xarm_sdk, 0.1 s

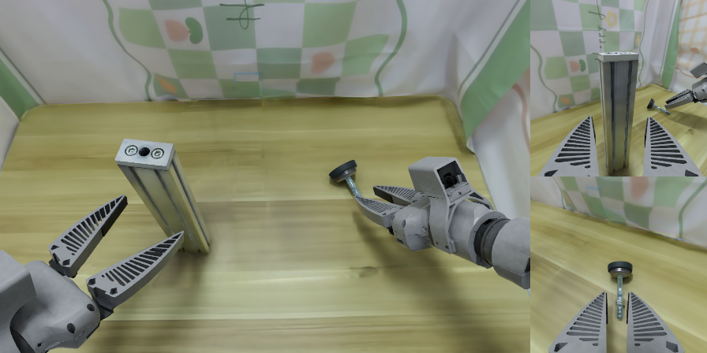R 521 -146 59, 61 32 -72, 46 -89 -1, 34. L 417 203 206, 78 -51 -35, -55 -84 1, 89. Camera 232 47 637, 51 0 -86, -2 -100 -1
right.set_servo_cartesian([521.5, -146.2, 59.3, -179.4, -43.6, 26.9])
right.set_gripper_position(244)
left.set_servo_cartesian([417.4, 203.3, 205.8, 179.0, -69.7, -32.3])
left.set_gripper_position(631)

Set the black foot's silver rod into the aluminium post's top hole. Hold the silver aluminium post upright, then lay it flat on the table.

right.set_servo_cartesian([533.4, -142.7, 51.1, -180.1, -43.6, 27.0])
right.set_gripper_position(239)
left.set_servo_cartesian([428.0, 198.7, 201.6, 179.3, -69.8, -32.4])
left.set_gripper_position(651)
